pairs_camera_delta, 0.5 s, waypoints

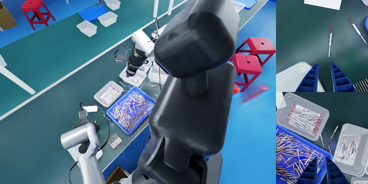R -66 -108 863, -38 39 84, 22 -85 49, 15. L -290 222 814, -18 15 97, 93 -30 22, 22. Camera 917, 0 -50 -86

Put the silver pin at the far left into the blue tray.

R: position x=+19 y=+22 z=-4 rotation rx=-2.7 ry=+9.0 rz=-6.5 grip=+1 | L: position x=-5 y=-21 z=+69 rotation rx=-10.0 ry=+9.5 rz=+5.8 grip=-1
